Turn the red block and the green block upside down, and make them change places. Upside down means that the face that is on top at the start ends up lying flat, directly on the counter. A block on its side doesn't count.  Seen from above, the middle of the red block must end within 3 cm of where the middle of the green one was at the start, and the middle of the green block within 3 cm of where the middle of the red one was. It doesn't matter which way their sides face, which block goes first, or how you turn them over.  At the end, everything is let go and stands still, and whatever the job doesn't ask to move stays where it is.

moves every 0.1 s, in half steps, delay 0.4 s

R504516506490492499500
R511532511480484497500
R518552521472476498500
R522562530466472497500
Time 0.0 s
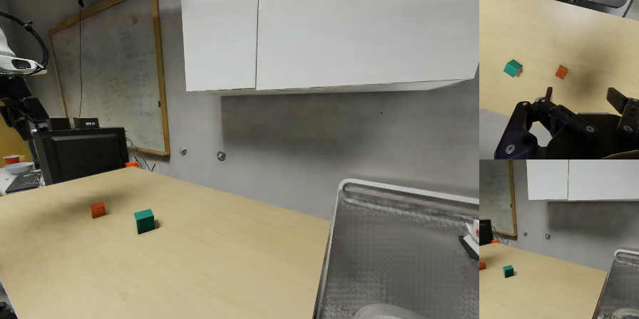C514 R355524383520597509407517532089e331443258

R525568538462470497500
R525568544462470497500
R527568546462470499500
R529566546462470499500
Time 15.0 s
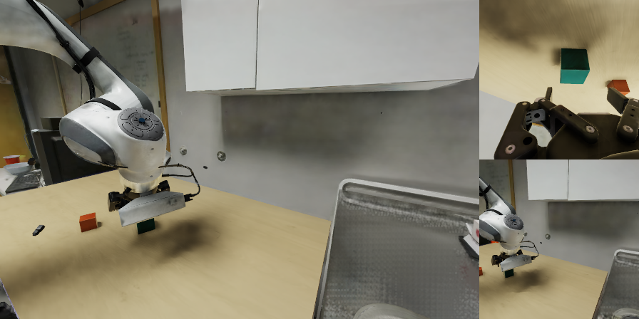C514 R427573377463576554419503441089e373444299

R498498500494500502500
R498498500494500502500
R498498500494500502500
hold
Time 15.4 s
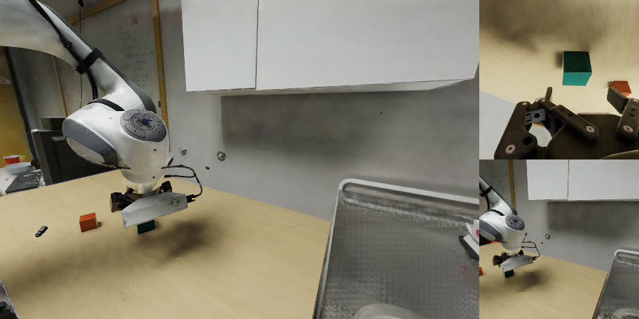C514 R428573377463576554419503441089e374444299

hold
hold
hold
hold
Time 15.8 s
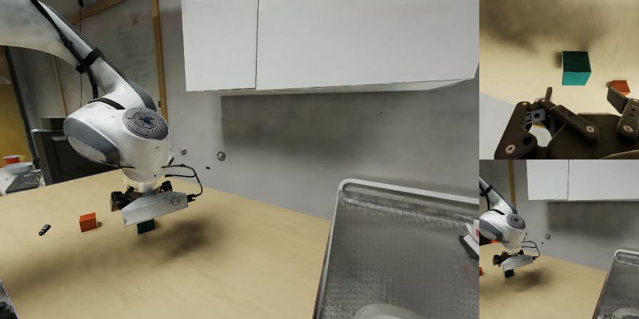C514 R428573376463576553419501441089e374444299

hold
hold
hold
hold
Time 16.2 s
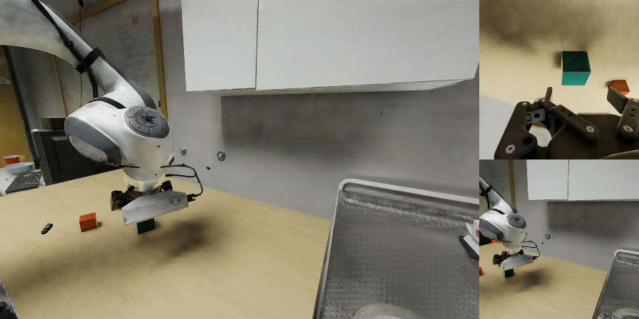C514 R428573376462577552419500441089e374444299

hold
R500530506
R497558514
R495578520
R496586524
R500576524
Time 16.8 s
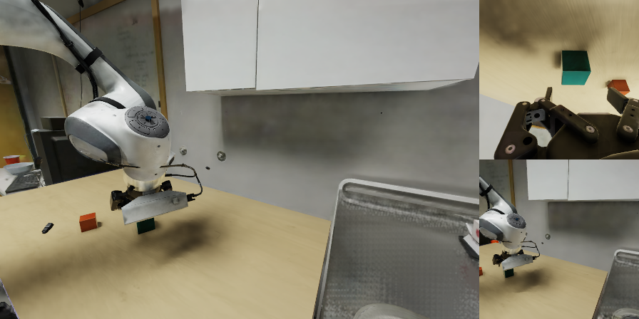C514 R428573377462577552419500441089e374444300

R501562520504502494500
R507540516504502494460
R509524511504502494460
R513512507505502492460
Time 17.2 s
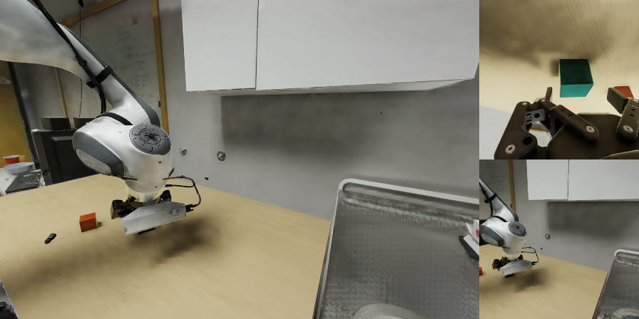C514 R426580378460576551419497441089e377447304

R512506505505502492460
R510504503505502492460
R508504503504500494460
R508488501504500494460
